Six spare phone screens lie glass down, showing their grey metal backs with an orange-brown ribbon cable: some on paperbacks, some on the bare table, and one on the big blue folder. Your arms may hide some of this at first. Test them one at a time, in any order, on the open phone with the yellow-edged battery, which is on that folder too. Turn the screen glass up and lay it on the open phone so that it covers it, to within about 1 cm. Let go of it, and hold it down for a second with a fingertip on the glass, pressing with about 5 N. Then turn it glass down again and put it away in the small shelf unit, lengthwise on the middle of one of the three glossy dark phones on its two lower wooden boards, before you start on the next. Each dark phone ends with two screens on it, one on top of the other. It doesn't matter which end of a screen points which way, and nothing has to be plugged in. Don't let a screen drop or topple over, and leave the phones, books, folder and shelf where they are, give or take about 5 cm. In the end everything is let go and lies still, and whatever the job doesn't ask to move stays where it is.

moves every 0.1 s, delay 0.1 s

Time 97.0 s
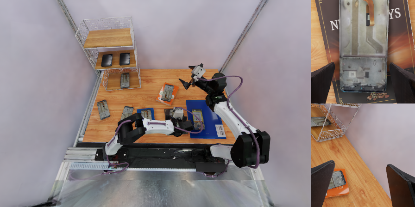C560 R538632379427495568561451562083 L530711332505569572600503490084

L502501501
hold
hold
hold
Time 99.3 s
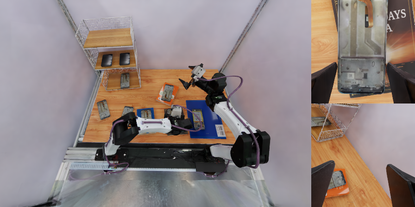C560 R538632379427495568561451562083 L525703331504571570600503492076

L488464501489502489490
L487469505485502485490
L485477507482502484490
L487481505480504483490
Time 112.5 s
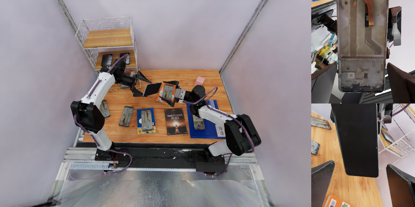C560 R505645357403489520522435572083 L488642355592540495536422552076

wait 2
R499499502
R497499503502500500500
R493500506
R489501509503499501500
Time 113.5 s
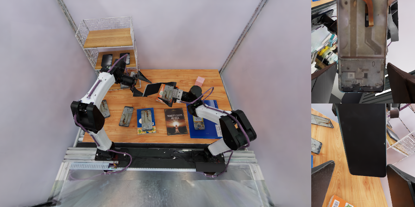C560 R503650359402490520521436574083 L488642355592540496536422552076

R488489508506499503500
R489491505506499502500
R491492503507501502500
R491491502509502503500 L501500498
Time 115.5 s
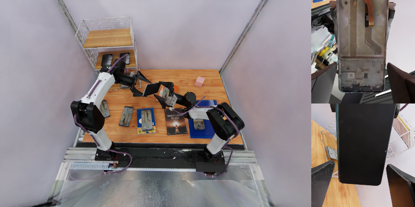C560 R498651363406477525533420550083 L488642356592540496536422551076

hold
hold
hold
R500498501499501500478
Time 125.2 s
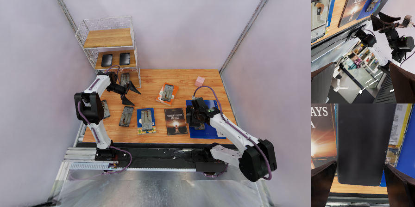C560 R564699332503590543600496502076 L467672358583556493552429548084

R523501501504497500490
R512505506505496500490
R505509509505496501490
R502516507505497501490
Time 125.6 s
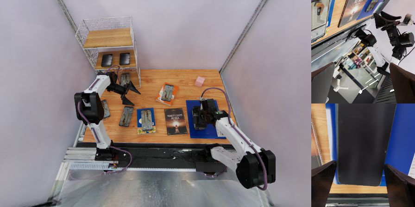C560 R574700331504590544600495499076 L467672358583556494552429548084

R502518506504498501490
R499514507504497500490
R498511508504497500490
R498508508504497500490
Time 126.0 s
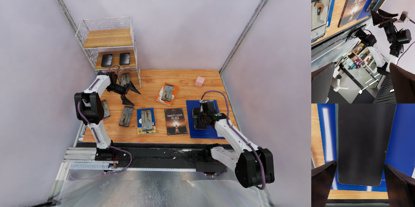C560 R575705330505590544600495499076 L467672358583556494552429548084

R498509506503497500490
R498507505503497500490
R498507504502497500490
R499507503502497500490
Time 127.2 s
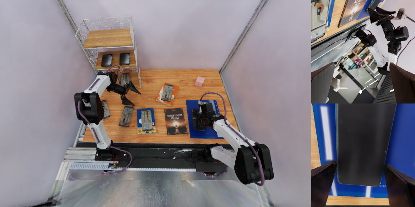C560 R575710330504590543600495500076 L467672358583556494552429548084

R499500503
R499500503
R500500502
hold
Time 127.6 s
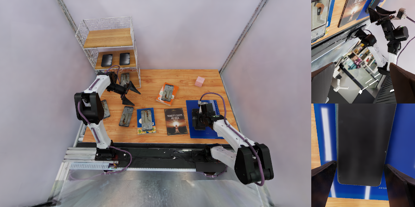C560 R575710331504589545600495501076 L467672358583556494552429548084

hold
hold
hold
R500500499500500500514
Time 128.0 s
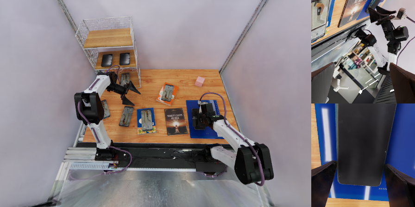C560 R575710331503589545600495502076 L467672358583556494552429548084

R500500499500500500509
R500499499500500500508
hold
R500492499
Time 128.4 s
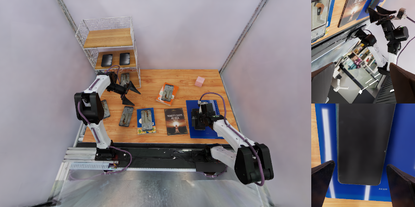C560 R575710332503589545600496501083 L467672358583556494552429548084

R499485500
R498476500501501500500
R498468501
R492467509503502500500
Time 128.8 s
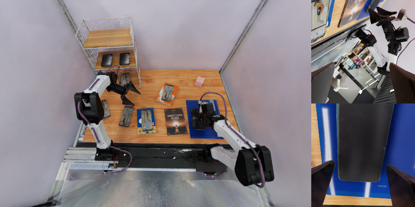C560 R575708331503589545600496501083 L467672358583556494552429548084

R487472514503504499500
R477487519503504500500
R475498521504505500500
R480502520504506500500
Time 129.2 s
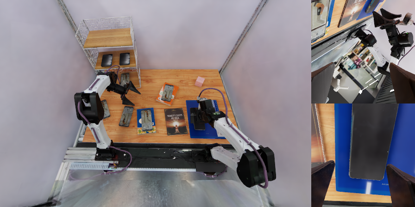C560 R569702334502588548600496503083 L467672358583556494552429548084

R484504519505506500500
R488505517505505499500
R491504514504504499500
R496507509503503499500
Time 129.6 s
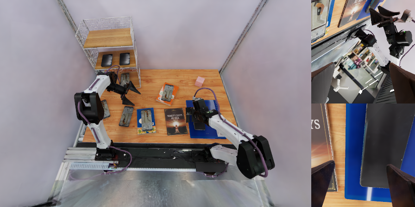C560 R565705337502588548600497502083 L467672358583556494552429548084

R500508506503503499500
R502510504502503499500
R504512500500503498500
R504511498498503498500
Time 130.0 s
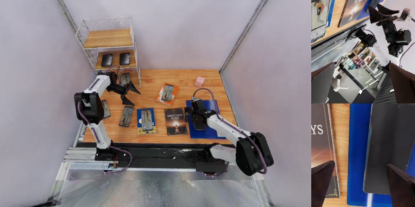C560 R563707339502587550600497502083 L467672358583556494552429548084

R504509497498503498500
R504508496498503498500
R504507496498503498500
R504507496498503498500
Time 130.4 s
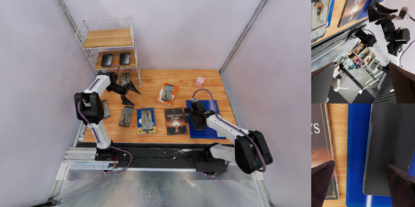C560 R563709338502588548600497502083 L467672358583556494552429548084

R503506497498503498500
R503505497499503498500
R503504498499502499500
R503504497499502498500
R503504497
R503504497499502498500
R503504497
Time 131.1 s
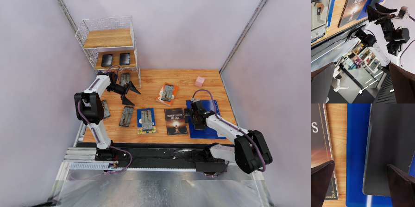C560 R563710338503588548600496501083 L467672358583556494552429548084

R503504497
R503504497
R503504497
R502503496
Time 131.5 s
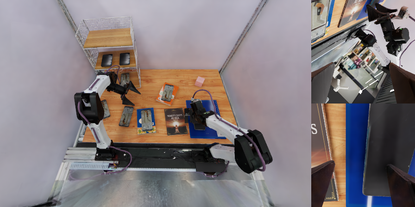C560 R564710338504587549600496500083 L467672358583556494552429548084

R502503496
R502503496
R502503496
R502503497
R502502498
R502502498
R502502497
R501502497
R501502497
R501502497
R501502497
R501502497
R501502497
R501500499499500500500
R501499501500500500500
R501499501
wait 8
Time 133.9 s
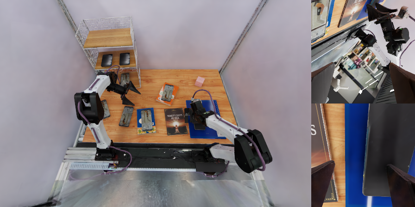C560 R564710338505587549600495499083 L467672358583556494552429548084

hold
hold
hold
hold
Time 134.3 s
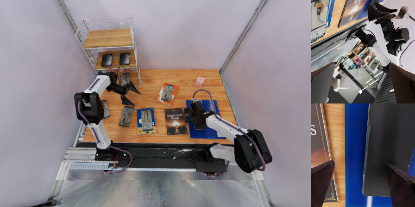C560 R564710338505587549600495499083 L467672358583556494552429548084

hold
hold
hold
hold
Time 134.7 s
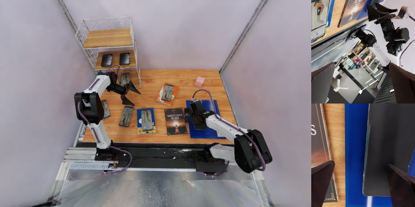C560 R564710338505587549600495499083 L467672358583556494552429548084

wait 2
R500494506502500500500
R498488510505500501500
R499484511505500500500
R499481512505499500500
R499472510504499500500
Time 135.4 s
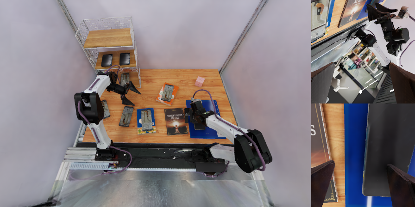C560 R564710338505587549600495499083 L467672358583556494552429548084

R500464508503499500500
R503458504503496496500
R506457499503493493500
R509469490501490490500
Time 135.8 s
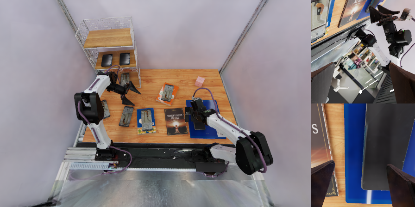C560 R565705338506587548600493499083 L467672358583556494552429548084

R510479484499488489500
R509486485498487489500
R508489488499489491500
R508493494500492494500
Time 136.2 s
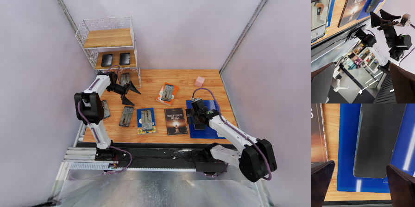C560 R567701333510588547598484508083 L467672358583556494552429548084

R509496498502494496500
R509498501503495498500
R508497504504496499500
R507494507505498500500
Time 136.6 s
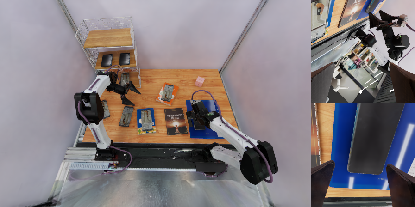C560 R570703331512588545597480513083 L467672358583556494552429548084

R505493509505498501500
R503493508505499501500
R501492508504498501500
R498491508504498502500
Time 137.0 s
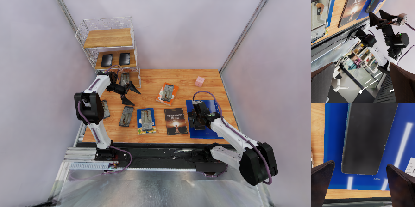C560 R572704330514588545597479512083 L467672358583556494552429548084

R498490508505498502500
R497490508505498502500
R497490508505497502500
R497491508504498502500
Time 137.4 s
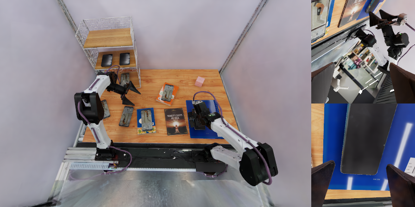C560 R572704331513588546597479512083 L467672358583556494552429548084

R497494506503498502500
R497496504
R497496503
R497497503
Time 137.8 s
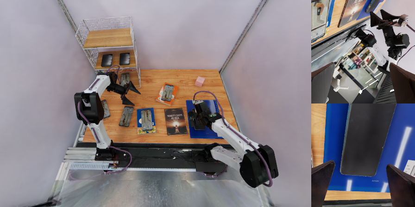C560 R572703332512587549597479513083 L467672358583556494552429548084

R498497502
R499498502
R499498502
R499498502
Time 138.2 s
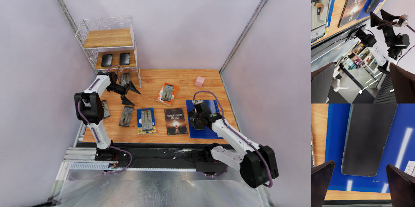C560 R572703332511587549597480514083 L467672358583556494552429548084

R499498502
R500498502
R500498502
hold
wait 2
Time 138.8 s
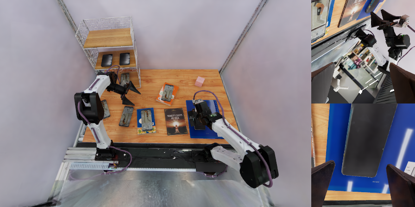C560 R572702332511586550597480514083 L467672358583556494552429548084

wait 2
R500504502
R499506504501501500500
R500513504
R502518502499501500500
R504522499
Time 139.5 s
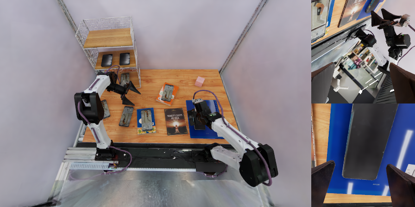C560 R571702334510586551597480513083 L467672358583556494552429548084

R506526493496501499500
R506523490496499499500
R507518489496499499500
R506515490496500501500
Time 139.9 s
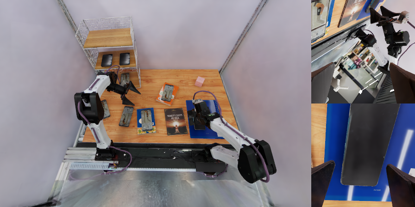C560 R572706335511586551597481512083 L467672358583556494552429548084

R505514490497502503500
R504515488497505508500
R504516486497508511500
R504514485497509512500
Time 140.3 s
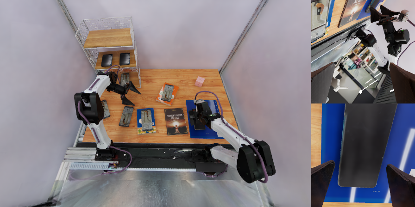C560 R574707335510586550598484509083 L467672358583556494552429548084

R503513486498510512500
R500512487498507509500
R499512488498505506500
R498511489497503504500
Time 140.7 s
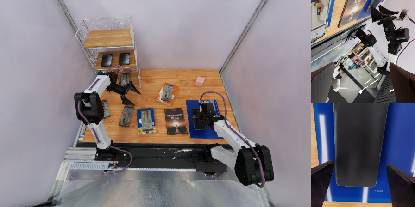C560 R576708334506587550600492500083 L467672358583556494552429548084

R498511490498502503500
R499510490498502502500
R499510490497501502500
R499509491497501501500
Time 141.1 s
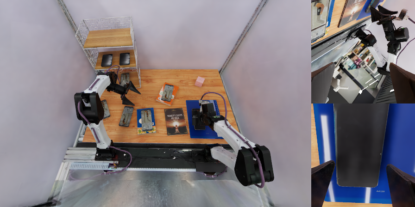C560 R576709333505587549600494499083 L467672358583556494552429548084

R500505495
R499503496
R500502498
hold
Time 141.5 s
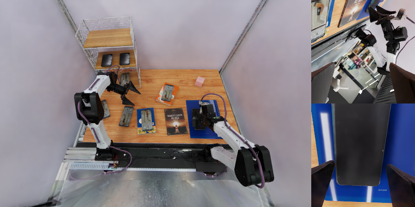C560 R576711332505588548600495498083 L467672358583556494552429548084

hold
hold
R501500499500500500478
R501500499500500500478
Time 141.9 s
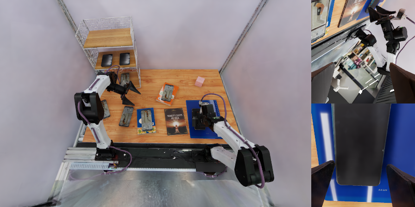C560 R576711332505588548600496498083 L467672358583556494552429548084

R501500499500500500483
R501500500500500500486
R500500499500500500486
R500500500500500500486
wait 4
R500492499499500500490 L498500500498497500500
R500484497498500499490 L497500499495494499500
R501470498 L492502493491489498500
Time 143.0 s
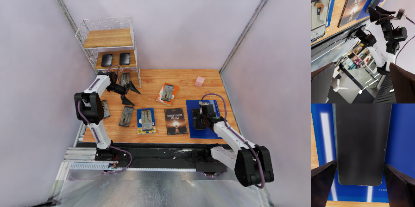C560 R576711331505588548600496498076 L467672358583556494552429548084

R501457500 L487503486487485497500
R497447508504499498490 L486501481486485497500
R493445512508497497490 L489498481488487498500
R484459512512494495490 L503493484493494499500
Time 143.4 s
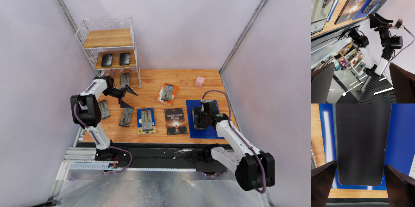C560 R576703331505588546600495498076 L463674355583555497545435561084

R476472512516491493490 L514490485496499500500
R469478514520490493490 L520487489500503500500
R466478518523490493490 L525487489502507501500
R465477522526490494490 L520491491502506501500
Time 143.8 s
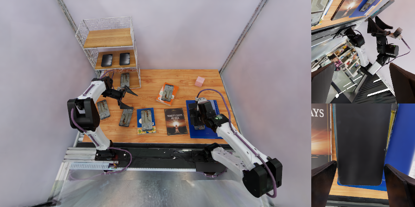C560 R566694332500581558599491513076 L464670351583555499542437566084

R463474526528490494490 L513493495502504500500
R476477524523495497490 L506495498
R474474523523495497490 L503496499
R471473522524493497490 L503496499
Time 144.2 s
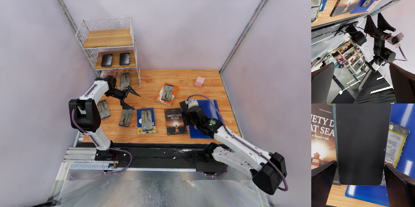C560 R555691335494570571595483525076 L468669350583555496545438564084

R474477518521494497490 L503496499
R468477517521491497490 L503496499
R467475518523491497490 L503497499
R473477516520493497490 L502498500
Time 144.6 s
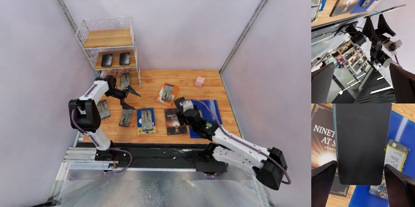C560 R546687337487559580592477533076 L468669350583555496545437563084

R466475515521491498490
R464471516523491498490
R470474514520493499490
R465473512522491499490
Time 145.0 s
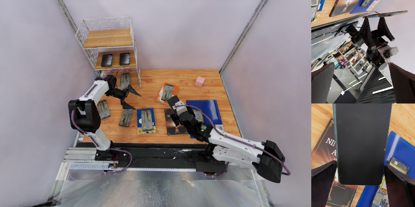C560 R536685339478548585585467541076 L469668350583555496545436562084

R464469512524490500490
R470472511520493500490
R465471509521491500490
R463467509523490501490
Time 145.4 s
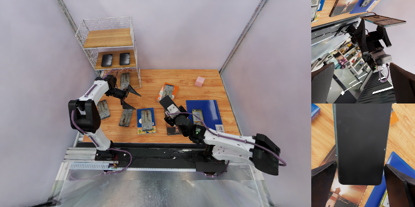C560 R526683340468537587578458546076 L469668350583555496545436562084

R456467507526487500490
R453468506527485500490
R451465505527484500490
R450462504528483501490
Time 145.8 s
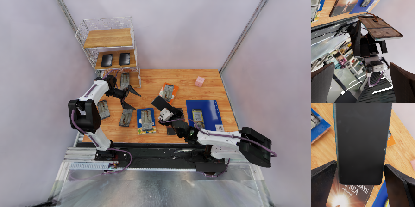C560 R515681341458524587568445548076 L469668350583555496545436562084

R450462502526483502490
R454463501524484503490
R459464500522485504490
R468463500517489507490
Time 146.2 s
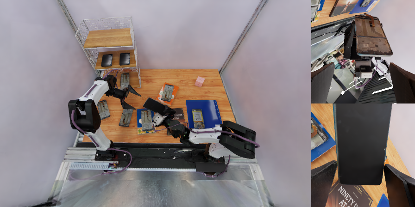C560 R504680342446513583556432547076 L469668350583555496545436562084

R471465500515491507490
R473467500512493507490
R472471501511493507490
R473474501510494506490
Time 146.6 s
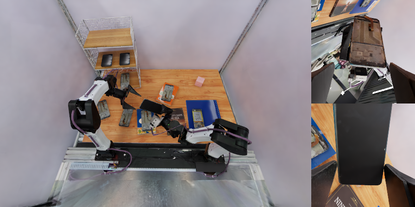C560 R500678342440507580551427545076 L469668350583555496545436562084

R475474501509494507490
R478473501508495507490
R479474501507496508490
R480476502507497507490
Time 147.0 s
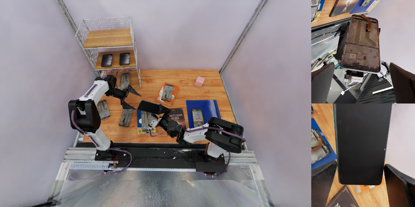C560 R496679342437506577548424544076 L469668350583555496545436562084

R481478502506497507490
R483478501506497507490
R485476501505498508490
R486474501505498509490
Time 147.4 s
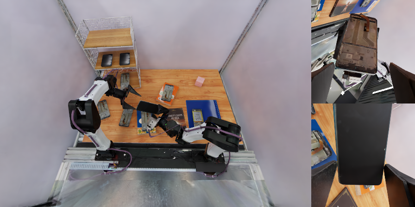C560 R495680342436506577546423544076 L469668350583555496545436562084

R486475501505498509490
R487475501505498509490
R488477501504498508490
R493484500503499505490
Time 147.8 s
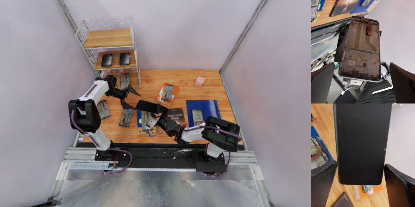C560 R493676343435501576549424543076 L469668350583555496545436562084

R497492499
hold
hold
R501502500
